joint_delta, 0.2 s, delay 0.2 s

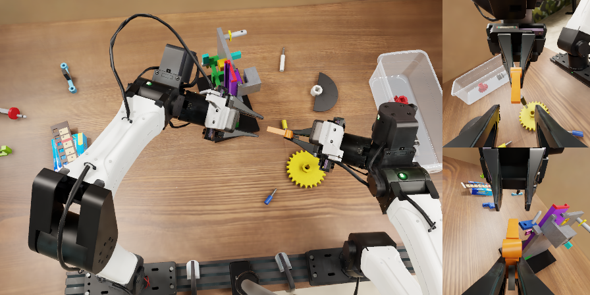R joints -2 49 31 -15 -61 -52, 234 -109 234, 44 86 -26, 87 -33 36, 9. L joints -23 95 71 -38 75 83, 254 -35 254, -27 -94 -22, -87 33 -37, 33. Camera -41 47 891, 37 -2 -93, -8 -100 -1

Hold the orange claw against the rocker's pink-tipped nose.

R500500500500500500491 L468487466619483395501
